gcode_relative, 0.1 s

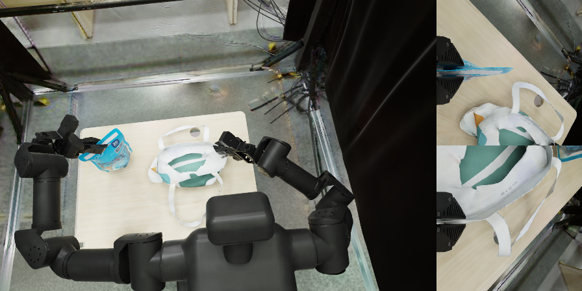R 468 13 80, 43 54 -73, 83 -56 7, 6. L 465 468 226, 28 -44 -85, -79 -61 6, 15. Camera -19 38 1340, 36 -2 -93, -10 -99 -2

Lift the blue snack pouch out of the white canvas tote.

T1 G91 G1 X0.0 Y0.0 Z0.0 A0.0 B0.0 C0.0 S0.0
T2 G91 G1 X0.0 Y0.2 Z-0.7 A0.0 B0.0 C0.0 S0.0
